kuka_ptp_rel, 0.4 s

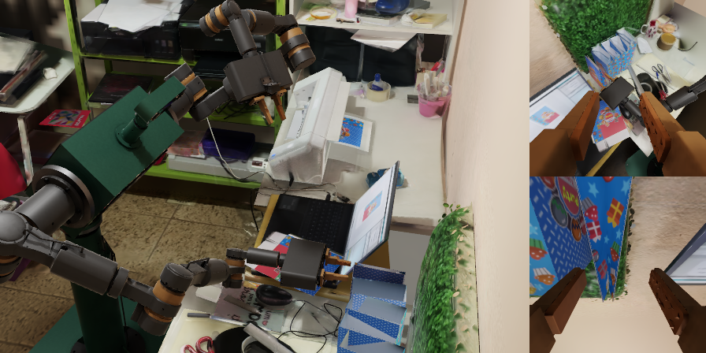R joints 11 106 144 59 -21 -80 127, 767 60 155, 98 19 0, -19 98 0, 44. L joints -80 77 -24 -96 -95 90 -60, 554 115 512, 59 -40 -70, -55 -83 0, 27. Base. Camera 1087 -1113 1283, -34 74 -58, 91 42 0

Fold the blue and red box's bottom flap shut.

R: PTP_REL {A1 4.20, A2 -2.37, A3 0.29, A4 17.49, A5 2.37, A6 -12.40, A7 -4.47}
R: GRIP(44.8)
L: GRIP(26.6)
